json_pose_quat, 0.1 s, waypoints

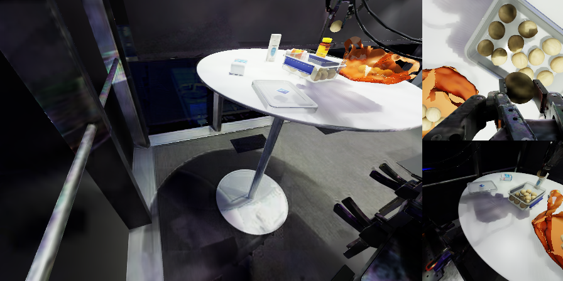R 669 -261 183, -2 -2 -100, 92 39 -3, 35. Camera 300 522 226, 63 -44 -64, -54 -84 4
{"arm": {"position": [0.669, -0.261, 0.183], "rotation": [0.005, -0.552, -0.834, 0.014], "gripper": 0.035}}

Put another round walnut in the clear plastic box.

{"arm": {"position": [0.695, -0.237, 0.153], "rotation": [0.001, -0.574, -0.819, 0.002], "gripper": 0.000}}
